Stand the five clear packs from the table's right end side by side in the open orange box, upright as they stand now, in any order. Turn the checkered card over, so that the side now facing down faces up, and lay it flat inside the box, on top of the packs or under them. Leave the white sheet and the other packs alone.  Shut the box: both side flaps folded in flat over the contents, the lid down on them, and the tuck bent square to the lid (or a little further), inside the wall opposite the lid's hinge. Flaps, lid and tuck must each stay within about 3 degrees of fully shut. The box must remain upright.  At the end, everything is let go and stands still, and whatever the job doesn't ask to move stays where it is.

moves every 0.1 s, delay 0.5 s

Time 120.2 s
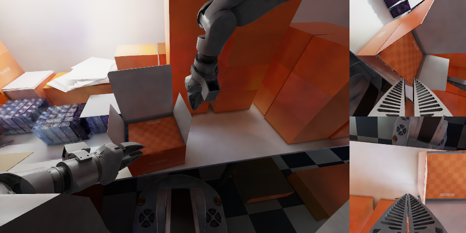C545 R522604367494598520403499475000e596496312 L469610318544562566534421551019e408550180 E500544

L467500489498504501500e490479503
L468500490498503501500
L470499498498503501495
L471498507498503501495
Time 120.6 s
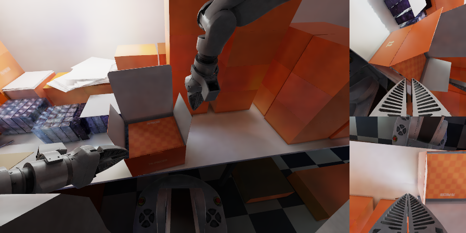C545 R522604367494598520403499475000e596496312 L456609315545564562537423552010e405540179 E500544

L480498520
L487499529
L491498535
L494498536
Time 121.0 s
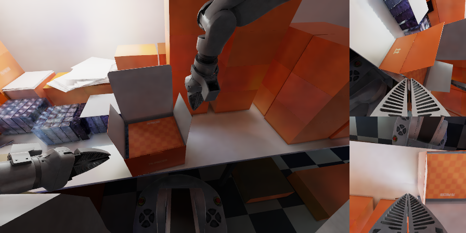C545 R522604367494598520403499475000e596496312 L442608312547566559541425551003e401533181 E500544

L504498534e480495533
L513498531e483495532
L524499524
L530499520
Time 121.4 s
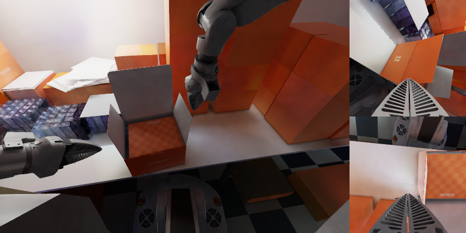C545 R522604367494598520403499475000e596496312 L434607320548567557542425552000e393531190 E500544

R487502496500499500514 L533501517
R474503493500499500513 L533503515
R466504491500500500525 L531508513
R466505491500500500516 L530511512
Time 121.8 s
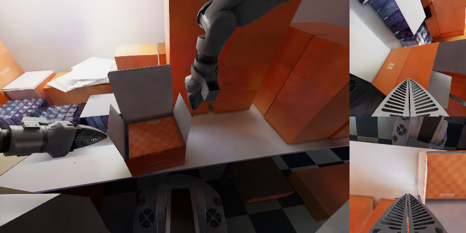C545 R522604367494598520403499475000e595496313 L436606333547567558542426552000e386530202 E500544

R466506492500500500525 L528515510
R467507492500500500519 L527519510
R467508492500500500525e476512510 L523523509
R467509491500500500518e476513509 L520524508
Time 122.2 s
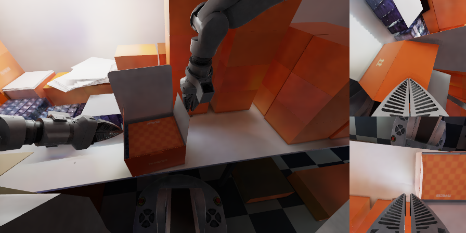C545 R516605365494598520403499474015e591496314 L449608339548567557541426552000e382531212 E500544

R467510490499501500516 L498507506
R467507490499500500509 L476488506e502506484
R466504491500500500505 L469484501e504506475
R466503491 L469483500
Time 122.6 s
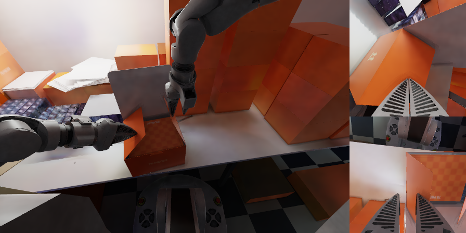C545 R503607362494598520403500474046e582497318 L461616342548567557541426553000e380532221 E500544

R466503491 L469484499
R466504490 L469486498
R474514492 L472483503500499499500
R482524494 L474481508501497499500
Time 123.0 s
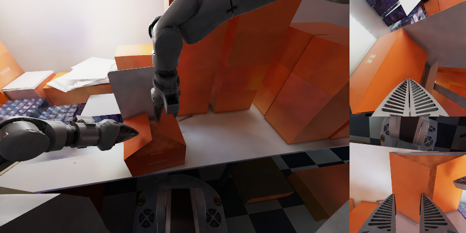C545 R490611358495598520403500474064e571501321 L459616344547567557543426551000e380533223 E500544

R491517498 L485489506
R498518500 L497493508502498499500
R500524502e496509501 L503491512502497498500
R500525501e496510501 L504490516503496498500
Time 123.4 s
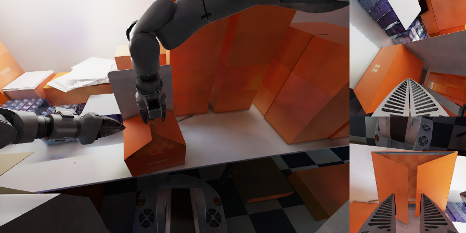C545 R478613355495598520403500474064e561504322 L447608345548566558542425551000e381533217 E500544

R499520502 L506491515503496498500e500509504
R502497505500500500491 L506493512503497499500e501510503
R505475507500500500491 L502493512503497500500
R507462509501501501493 L502494510502497500500
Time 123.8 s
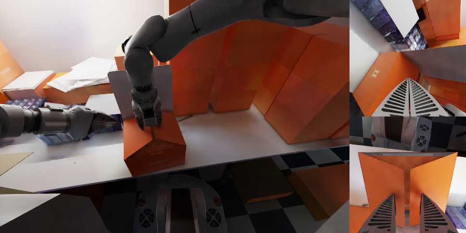C545 R475621353495598519403500474064e557509322 L442604349546564561539424551000e381533215 E500544

R505472507 L501496507
R505472506500500500491 L502496507502499500500
R505466505500500500491 L503496509502498499500
R506460509501501501491 L503495510
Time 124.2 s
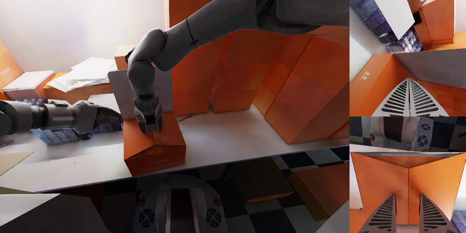C545 R475624354495598519404500473058e557510322 L444601354545561565534421551000e381535217 E500544

R504471507500501501495 L502496507502499500500e501509502
R504472508501500500486 L503496506502498500500e501511501
R504466509502500500489e503478494 L501494509502497500500
R504461511e504474492 L502494510502498500500
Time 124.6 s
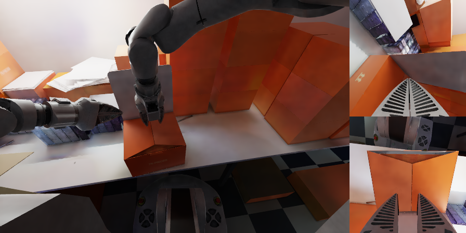C545 R478613356495598519404500474047e560504322 L445599357543559568532419550000e381536218 E500544

R504472510 L502496507
R504473512502501501492 L502496507502499500500
R504468514503501501492 L503495509502498499500e501508503
R503462516504500502495 L503495510502497499500e501509504
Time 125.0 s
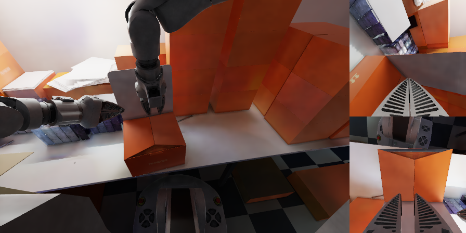C545 R480601358495598520403500474030e562498320 L446597359542557570529418549000e381538219 E500544

R501473511503500501500e502480491 L500494508502498500500
R502473511503501501492e500479491 L500495507502498500500
R502466514504500501492 L502495509502498500500
R502463516504500502500 L503494510503498500500
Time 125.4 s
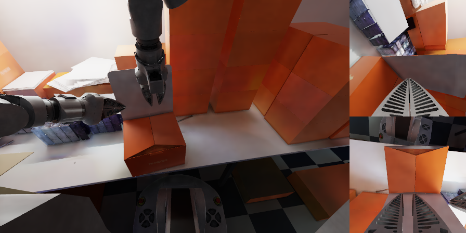C545 R481590362494597522403500474021e563491318 L447596362541556572527417549000e381538221 E500544

R501473511503500501500 L502495508e501508504
R500473512503500501500 L502495507502498500500e501509504
R500468515504500502500e497485492 L502493510502497500500
R500464518504500502500e496483491 L502493510502498500500
